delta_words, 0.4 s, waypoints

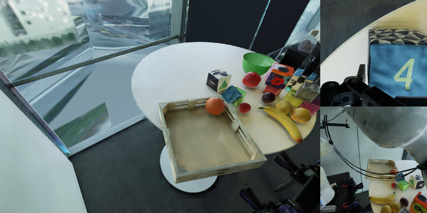R 687 438 624, -1 100 -1, -69 -1 -73, 87. Camera 498, 0 72 70, 100 0 0

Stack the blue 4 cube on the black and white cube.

R right 2 down 11 cw 1 close 40
